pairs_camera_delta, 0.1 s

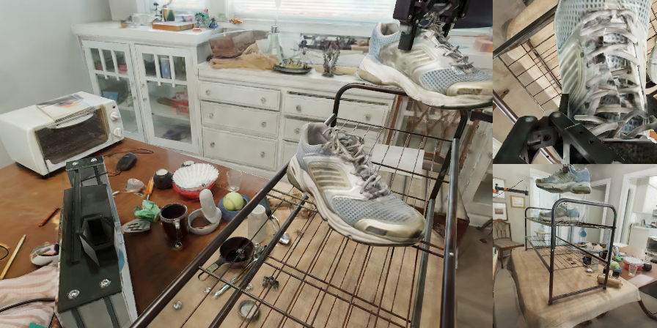R 296 -200 516, -1 85 52, -91 21 -36, 75. Camera 637, 1 -86 -52

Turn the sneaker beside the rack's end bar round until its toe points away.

position x=-1 y=-1 z=+1 rotation rx=-0.1 ry=+0.1 rz=-0.3 grip=-39
